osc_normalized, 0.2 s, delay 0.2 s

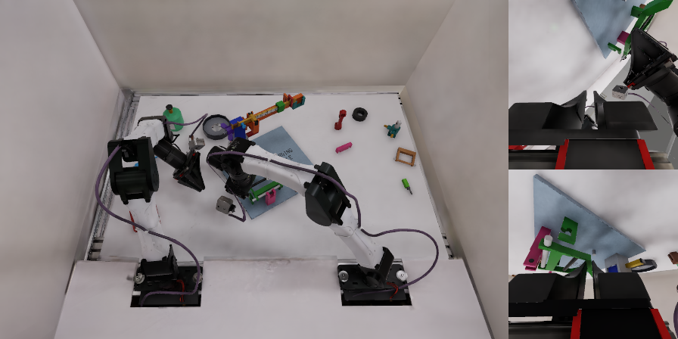R 304 64 74, 15 -7 -99, 43 90 0, 9. L 275 222 81, -28 -72 -64, 1 -67 75, 17. Camera -169 41 950, 50 1 -87, -1 -100 -1

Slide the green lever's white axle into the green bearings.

[0.004, 0.000, -0.002, 0.000, 0.000, 0.000, 1.00, 0.000, 0.000, 0.000, 0.000, 0.000, 0.000, 0.63]
